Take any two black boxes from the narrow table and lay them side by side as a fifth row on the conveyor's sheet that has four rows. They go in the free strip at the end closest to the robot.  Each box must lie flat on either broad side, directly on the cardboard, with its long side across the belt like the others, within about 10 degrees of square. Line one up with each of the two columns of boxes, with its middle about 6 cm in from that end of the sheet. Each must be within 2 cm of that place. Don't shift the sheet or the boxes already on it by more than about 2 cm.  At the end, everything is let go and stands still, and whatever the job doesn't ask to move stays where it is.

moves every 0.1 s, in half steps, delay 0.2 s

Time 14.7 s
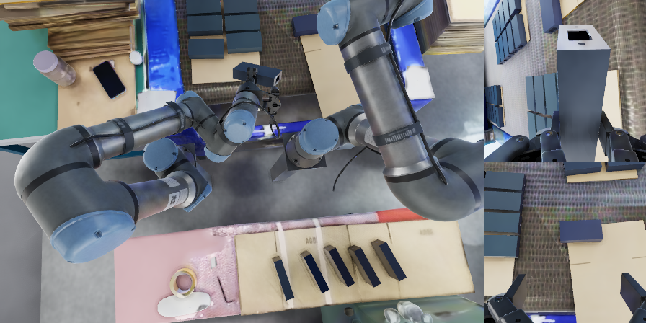C580 R570659407495588547599499511087 L510709368512560579498579439035

L407596597503476516490
L400592584502476516490
L396588568499476515490
L393580554499478515490
L396574539499480513490
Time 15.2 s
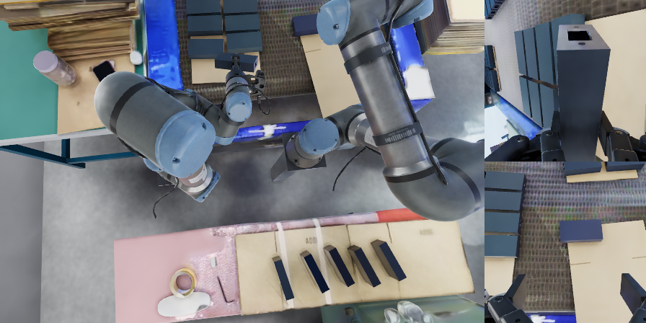C580 R570659407495588547599499511087 L490729389490559580500581441035

L404564528499482513490
L414556517498484511490
L425546511498486509490
L438538506497488507490
L453526502499492504490
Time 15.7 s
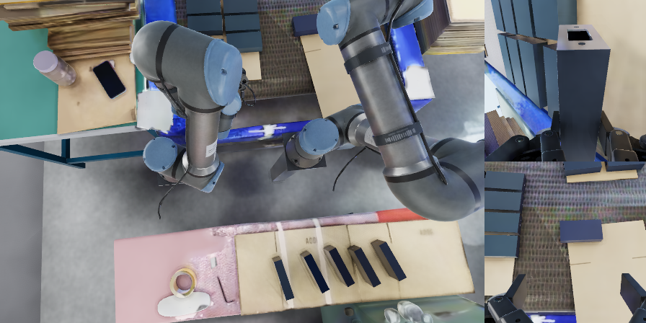C580 R570659407495588547599499511087 L468744396473558577501580440035

L471516500499496504490
L485508499
L498504498
hold
hold
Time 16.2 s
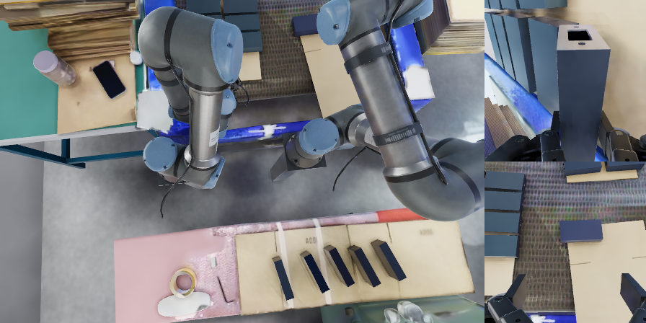C580 R570659407495588547599499511087 L463747396470558576501580440035

hold
L498502500
L498504502502500500490
L498504502504500499490
L500506502
L500504502504500501490
L499504504
